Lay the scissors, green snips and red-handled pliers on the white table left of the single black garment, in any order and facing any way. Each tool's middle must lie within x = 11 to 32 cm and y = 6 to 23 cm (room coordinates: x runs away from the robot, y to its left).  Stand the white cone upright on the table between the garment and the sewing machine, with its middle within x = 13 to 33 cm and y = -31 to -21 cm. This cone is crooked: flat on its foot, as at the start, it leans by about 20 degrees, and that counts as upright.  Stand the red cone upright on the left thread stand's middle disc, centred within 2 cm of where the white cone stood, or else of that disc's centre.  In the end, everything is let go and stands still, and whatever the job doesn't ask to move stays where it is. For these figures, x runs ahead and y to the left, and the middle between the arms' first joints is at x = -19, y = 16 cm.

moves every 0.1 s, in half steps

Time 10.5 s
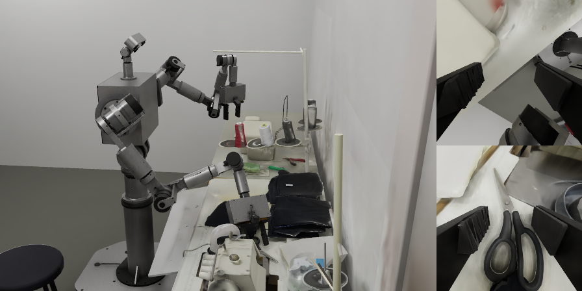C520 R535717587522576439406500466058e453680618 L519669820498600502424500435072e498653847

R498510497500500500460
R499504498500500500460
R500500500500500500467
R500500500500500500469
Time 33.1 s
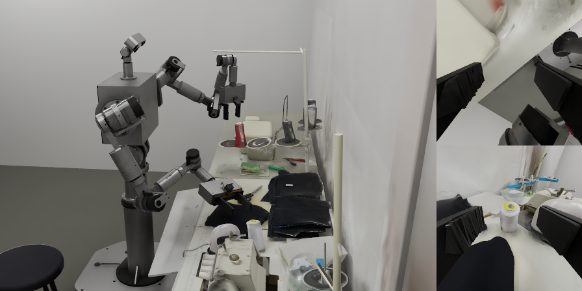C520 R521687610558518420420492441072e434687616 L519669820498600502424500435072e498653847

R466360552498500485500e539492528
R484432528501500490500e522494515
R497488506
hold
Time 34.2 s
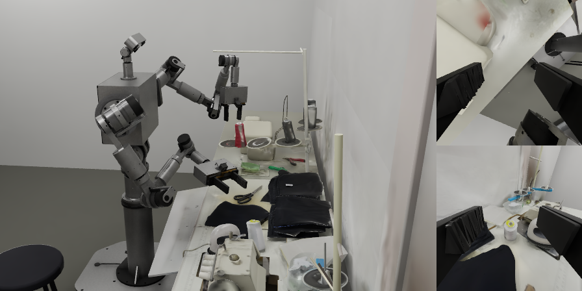C520 R518674616559514420420497440072e439686619 L520670811495599489416490447072e498654845

L507502424465534504500e499516478
L509498416460538503500e497518474
L509492409453540499500e496520472
L508484407451538496500e495520471
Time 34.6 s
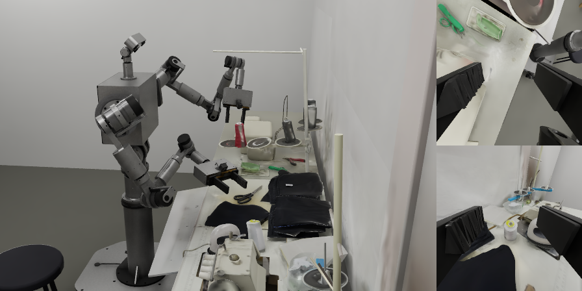C520 R518674616559514420420497440072e439686619 L523668790487590458404478484072e497659839

L511478408449538492500e496520470
L512472410448536491500e495520468
L513468416449532488500e494520469
L515464422450526485500e494518469
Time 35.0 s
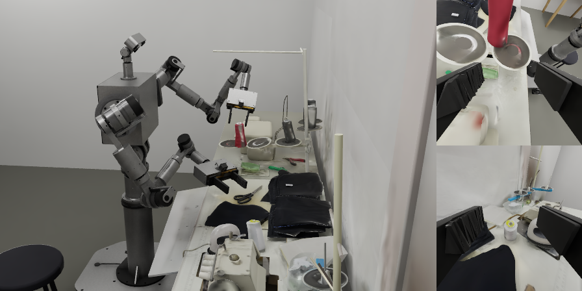C520 R518674616559514420420497440072e439686619 L525663774481572434402486512072e496662833

L515462431454522485500e493516472
L517464442459518485500e495514475
L517468453464514486500e494512478
L514474464471510489500e493510481
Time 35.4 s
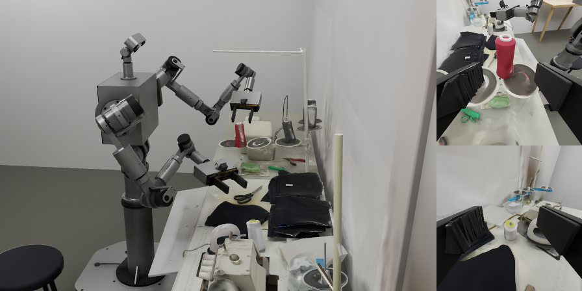C520 R518674616559514420420497440072e439686619 L529655762479553418404503526072e495665828

L508480474477506492500e495508487
L505488485488502495500e496506493
L501496495e500502496
hold
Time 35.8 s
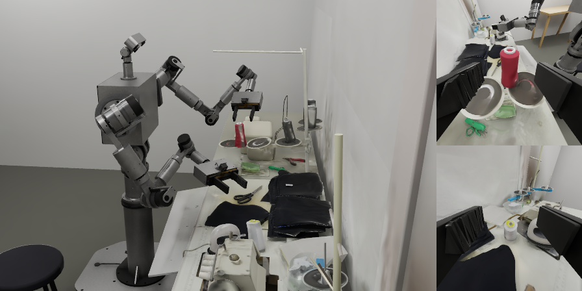C520 R518674616559514420420497440072e439686619 L530653759479547414404508528072e495666827

hold
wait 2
L499508491
L497516483499502498500
L495520480
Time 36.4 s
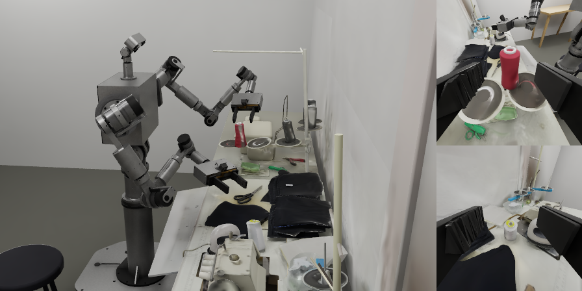C520 R518674616559514420420497440072e439686619 L530655757479546414405509529072e494667825

L495520480
L493520481
L493520481
L495520480499502498500
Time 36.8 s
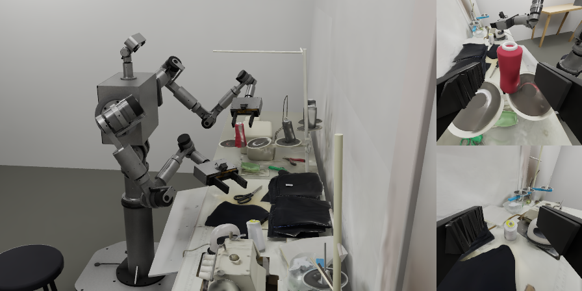C520 R518674616559514420420497440072e439686619 L529659753478546414405509529072e491669823

L496514486
L495512484
L494512478
L493514476
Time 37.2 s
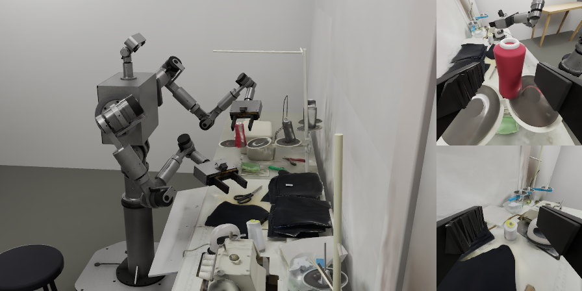C520 R518674616559514420420497440072e439686619 L528662749478546414405510529072e490671821

L493514476
L493512476
L494512478
L493512481
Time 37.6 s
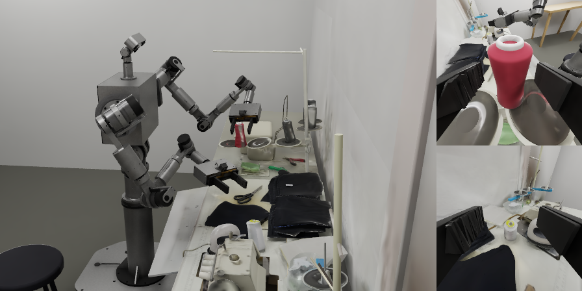C520 R518674616559514420420497440072e439686619 L527664744478546414405510529072e488672818

L494510482
L496506489
L498502497500500500460
L500500500500500500460
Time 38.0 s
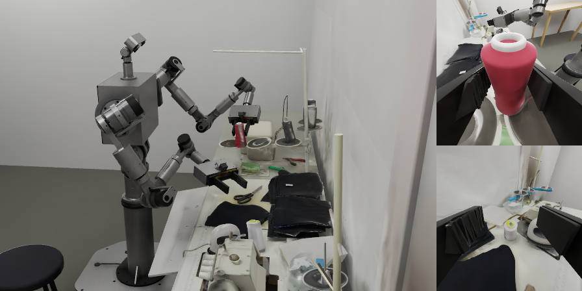C520 R518674616559514420420497440072e439686619 L526665743478546414405509529047e487673817

L500500500500500500460
L500500500500500500460
L500500500500500500460
L500500500500500500460
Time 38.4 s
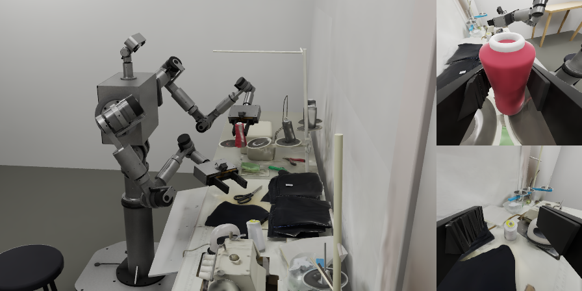C520 R518674616559514420420497440072e439686619 L526665743478546414405509529045e487673817

L500488500
L500476500
L502472499
L500470500
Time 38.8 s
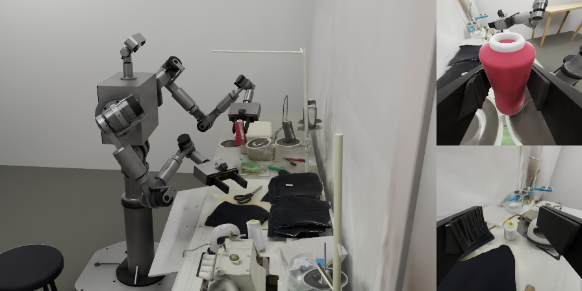C520 R518674616559514420420497440072e439686619 L526661742478546414405509529045e489671817

L500470500
L502470499
L502484499
L500496500
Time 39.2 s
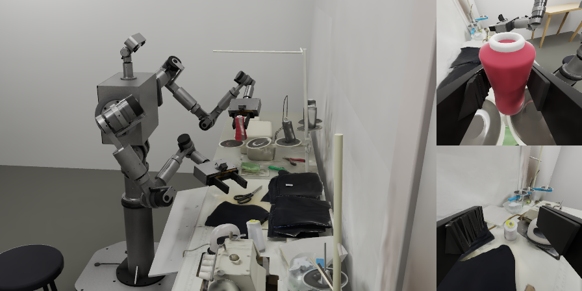C520 R518674616559514420420497440072e439686619 L526657742478546414405509530045e492669816

hold
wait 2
L548496511500488500490e513490495
L631488535500468500490e536470486
L642486542498466501490e539464484
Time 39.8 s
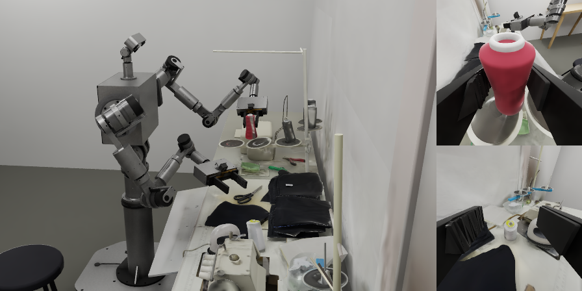C520 R518674616559514420420497440072e439686619 L542656747490546412402509516045e495667815

L570488522498484501490e521480492
L514496504
hold
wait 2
L500512500
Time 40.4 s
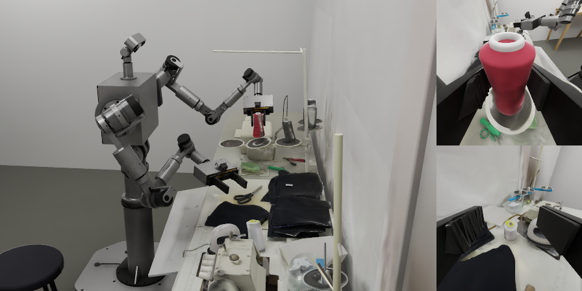C520 R518674616559514420420497440072e439686619 L548655749494546411401509511045e497664814

L500524500
L498520501
L500514500
L499512498
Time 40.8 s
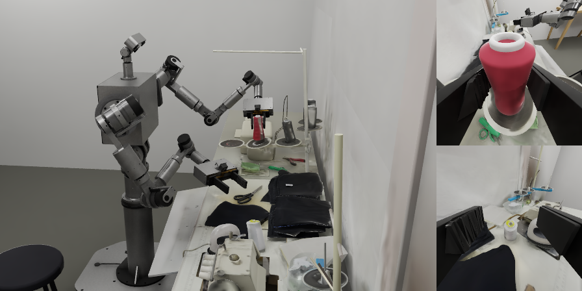C520 R518674616559514420420497440072e439686619 L548659749494546412401509511045e496666815

L499514498
L500514500
L500508500500500500527
L500502500500500500527
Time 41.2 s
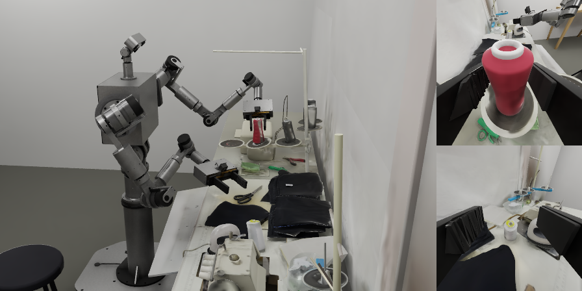C520 R518674616559514420420497440072e439686619 L548661749494546411401509512062e495667815

L500500500500500500518
hold
hold
hold
L501492509
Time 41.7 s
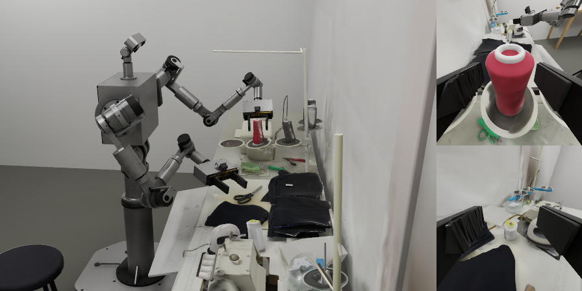C520 R518674616559514420420497440072e439686619 L548661749494546411401509512071e495667815

L501484518
L501482522
L501482522
L503482521
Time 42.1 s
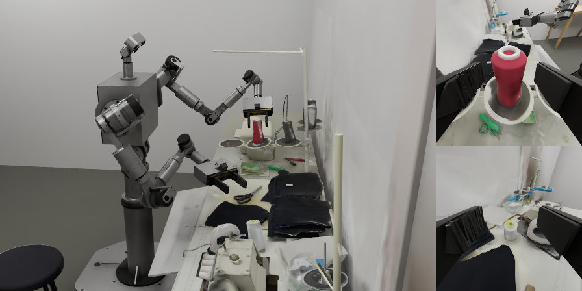C520 R518674616559514420420497440072e439686619 L548658753494546411401509512071e496665817

L503482521
L503480521
L503480521
L503480521
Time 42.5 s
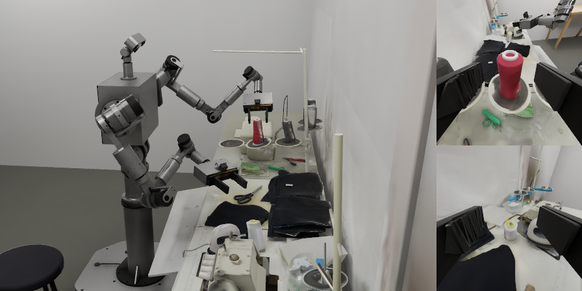C520 R518674616559514420420497440072e439686619 L548654757494546411401509512071e498663819

L502482520
L502490511
L502498503
hold
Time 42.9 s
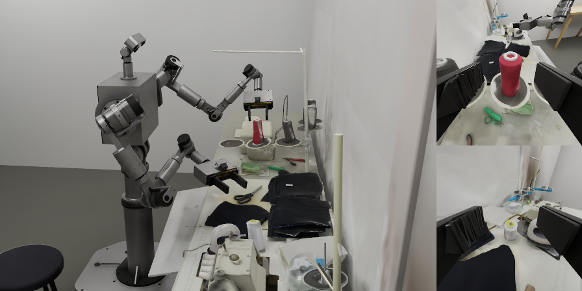C520 R518674616559514420420497440072e439686619 L548652759494546411401509512071e500662821

hold
L521524516512490509500e503496512
L565578560535466528500e510484541
L591614604553446539500e510474561
L570594600545454529500e507478552
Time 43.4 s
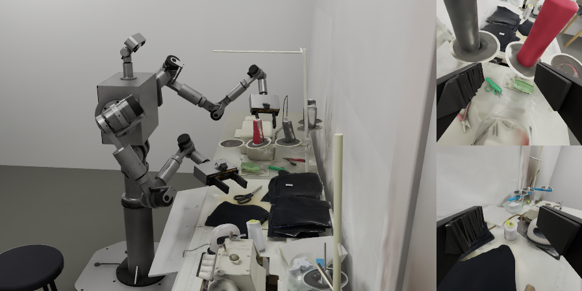C520 R518674616559514420420497440072e439686619 L562668773504567426402490485071e501659828

L529540550519480512500e502490524
L506508510
hold
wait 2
L508510498505496504500e502498496
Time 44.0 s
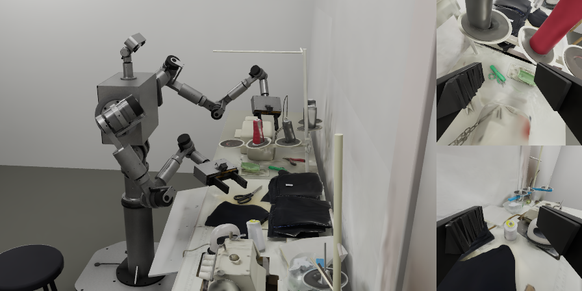C520 R518674616559514420420497440072e439686619 L564671778506571430403487478071e502657830

L525538492513482514500e506494487
L545572490523466524500e510490478
L557602495535454528500e516486468
L566614506545446525500e518482459
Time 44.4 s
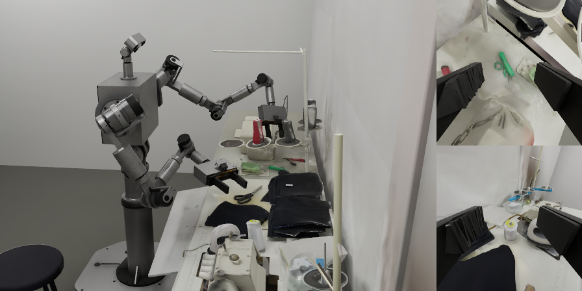C520 R518674616559514420420497440072e439686619 L575688777510585448417478448071e504655825

L569610523549444516500e519478457
L566594538548448507500e515478459
L559570546543454498500e513480462
L547544542535466493500e510486469
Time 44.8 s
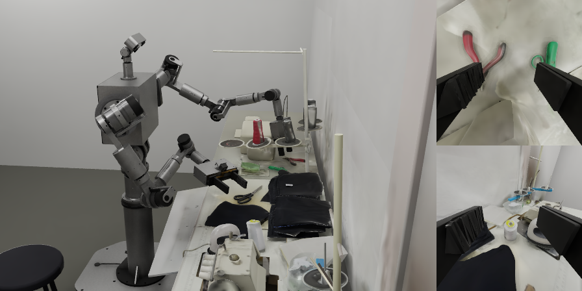C520 R518674616559514420420497440072e439686619 L588706785520597484444498417071e507651818

L528522528522482494500e505490481
L511506510508494498500e502496492
hold
hold
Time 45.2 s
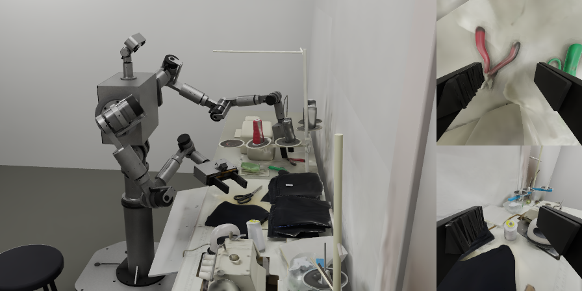C520 R518674616559514420420497440072e439686619 L591708787522597492448505415071e508650815

hold
hold
L507508492495502496481
L512516484493506492481
L512522484492506491494
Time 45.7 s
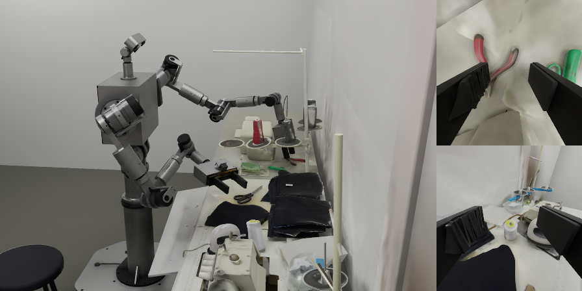C520 R518674616559514420420497440072e439686619 L593710785527596488447504416054e507652816

L512520484491506492500
L510520485491506492500
L507512489494504494500
L507516496496502498495
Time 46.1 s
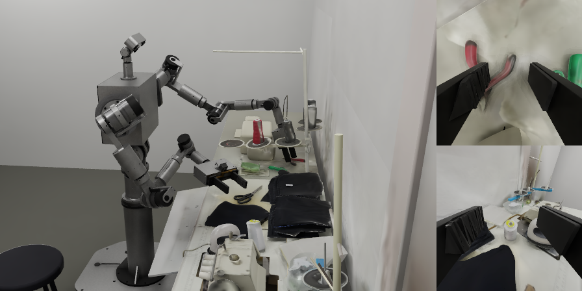C520 R518674616559514420420497440072e439686619 L595713783531593482444503417052e504655817

L513520495495502496495
L513522495495502496500
L505514497
L504512500
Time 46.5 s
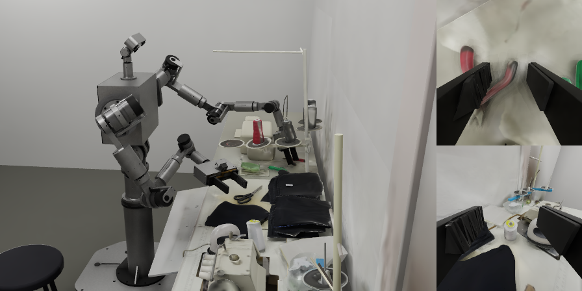C520 R518674616559514420420497440072e439686619 L597717782533592479443502418050e504655817

L509514499499502498500
L506510499
L502502499500500500460
L500500500500500500460
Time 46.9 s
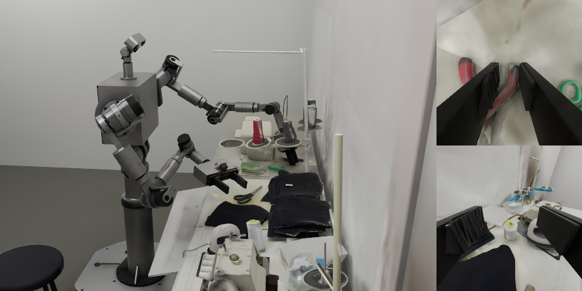C520 R518674616559514420420497440072e439686619 L598718782533592478442502419025e504655817

L500500500500500500473
L500500500500500500477
L500498500500500500477
L500500500500500500478
L498490501
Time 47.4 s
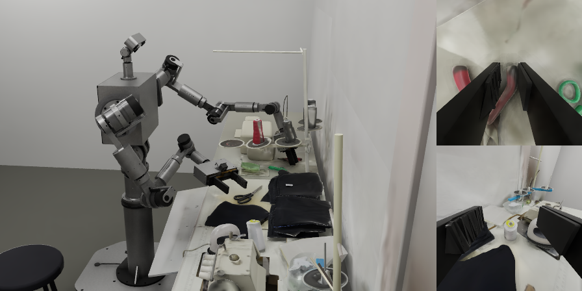C520 R518674616559514420420497440072e439686619 L598718782533592478442502418023e504655817

L496476505
L496472505
L498472504
L497472502
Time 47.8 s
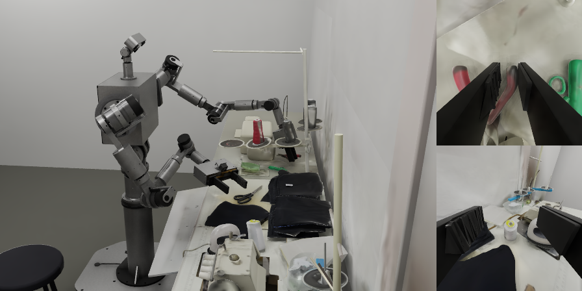C520 R518674616559514420420497440072e439686619 L597713782533592478442502419023e504655818

L497472502
L498482501
L501494502
hold
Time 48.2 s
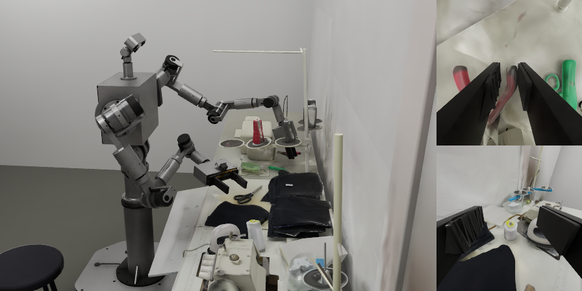C520 R518674616559514420420497440072e439686619 L596710782533592478442502419023e504655819

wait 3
L499500498499502498490e497504502
L495500496500508496490e493510508
L491500492498518492490e487516514
L488498488496526489490e483522522
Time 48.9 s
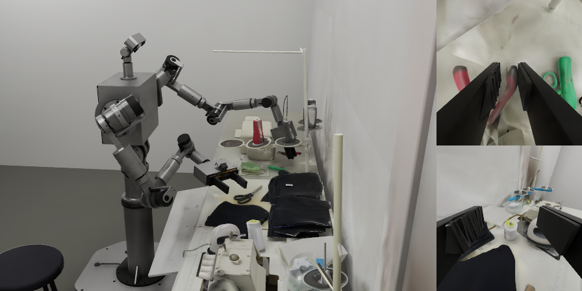C520 R518674616559514420420497440072e439686619 L595710781535590474435503424023e502657821

L484496488494532485490e477526527
L479492487494538482490e471530533
L474488487494540478490e466532536
L471482489496542472490e460534542
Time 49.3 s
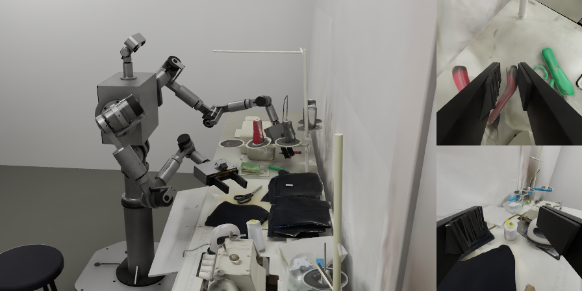C520 R518674616559514420420497440072e439686619 L591707777538583459417512446023e496663828

L465478492496544470490e456532544
L462472494497544467490e455530542
L459466494499540466490e453528543
L459464496499538466490e452524542
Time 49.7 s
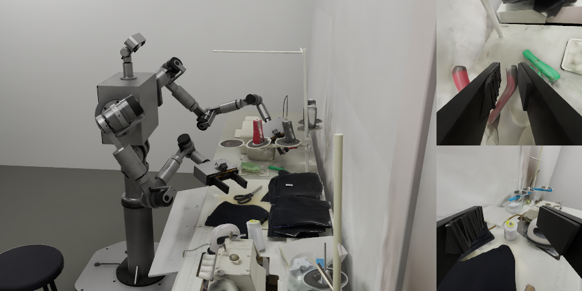C520 R518674616559514420420497440072e439686619 L583700775542572445409534475023e487669836

L457464497499536466490e455520538
L458464499500532468490e457518537
L461466500502528471490e463512531
L468470500502520476490e468510525
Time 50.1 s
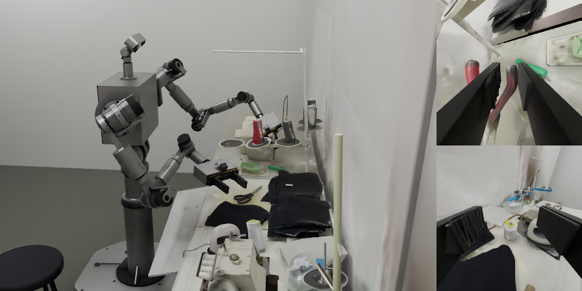C520 R518674616559514420420497440072e439686619 L575692775544563435416554495023e479672843

L475478501501514481490e474508520
L485488502500510488490e484504512
L494496501e495502503
hold
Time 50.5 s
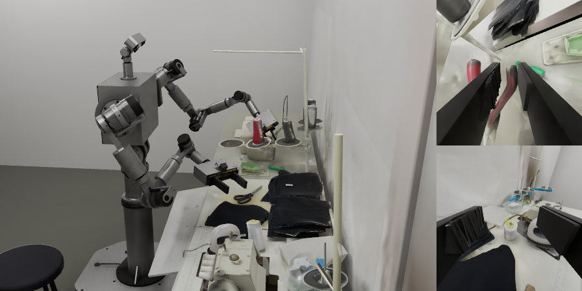C520 R518674616559514420420497440072e439686619 L572690775544560433420559500023e477672846

hold
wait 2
L498482497499500503490e509494504
L487438486497504506490e530476512
L471390478498510508490e554452524
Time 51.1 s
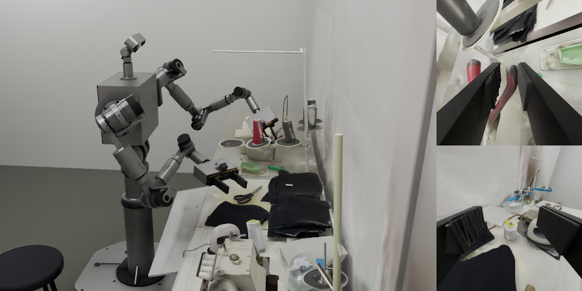C520 R518674616559514420420497440072e439686619 L569682773540561431417556501023e480669847

L451360480502512511490e567430532
L431356489507512512490e571416538
L418372506514510513490e562410538
L420402521519506512490e551414535
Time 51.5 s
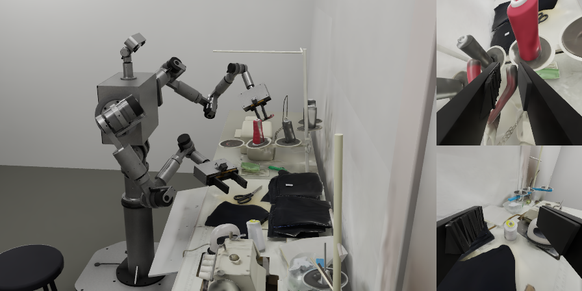C520 R518674616559514420420497440072e439686619 L554655772528569433412546511023e493653854

L434432527518502508490e533430529
L461462520513500502490e517456518
L486484508e507482508
L498496501
